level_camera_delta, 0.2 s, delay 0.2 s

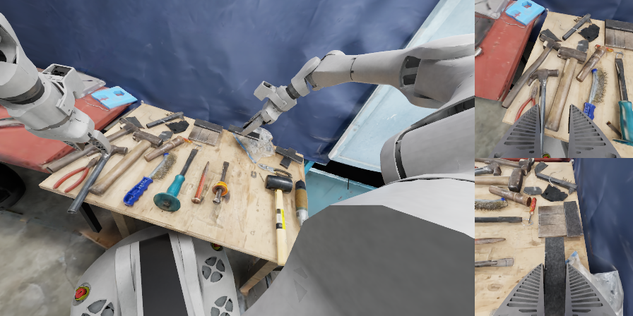R 145 469 672, -45 88 13, 23 -3 97, 38. L -298 422 388, -2 91 42, 100 0 4, 55. Base. Head -27 47. Camera 577, 16 68 71, 97 -23 0

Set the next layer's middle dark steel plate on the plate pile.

R521499496500502500462 L500500500500500500501 B500500500
